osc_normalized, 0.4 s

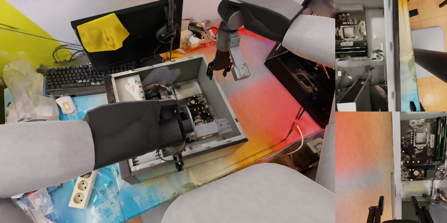R 480 -302 220, -7 -3 -100, 17 98 -4, 51. L 246 -14 210, -2 -5 -100, -99 11 2, 58. Camera 119 68 832, 42 -18 -89, -39 -92 0

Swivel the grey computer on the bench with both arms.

[-0.026, 0.011, -0.009, -0.094, 0.060, 0.029, -0.43, -0.018, -0.017, -0.002, 0.020, -0.011, -0.014, -0.65]
